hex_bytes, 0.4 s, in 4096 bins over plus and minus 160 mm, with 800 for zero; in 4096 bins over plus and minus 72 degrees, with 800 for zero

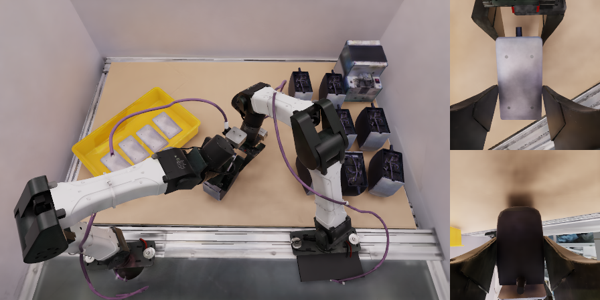R 19 778 370, -28 87 -42, 82 -2 -58, 61. L -20 703 312, 36 77 53, 82 2 -58, 60. Camera 842, -1 88 47, 100 1 0

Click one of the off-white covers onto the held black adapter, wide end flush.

8008008008008008008A27E37F983E8097FB7FD8AF
